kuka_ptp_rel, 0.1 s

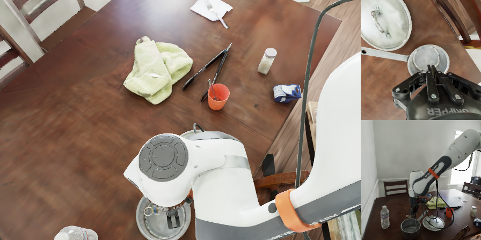R joints 14 20 -1 -120 4 141 -5, 572 136 158, 0 3 -100, -27 96 3, 8. Camera 539 233 825, 4 -46 -89, -100 -8 0

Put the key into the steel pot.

PTP_REL {A1 -0.13, A2 0.12, A3 0.15, A4 0.24, A5 -0.16, A6 -0.28, A7 -0.08}
GRIP(0.3)
